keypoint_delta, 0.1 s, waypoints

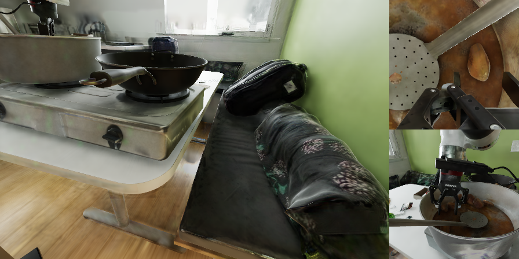R -604 57 743, -29 95 7, -43 -20 88, 59. Camera 287, 2 50 87, 100 -5 0

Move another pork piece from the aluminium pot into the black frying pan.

R489525505504500496500500504
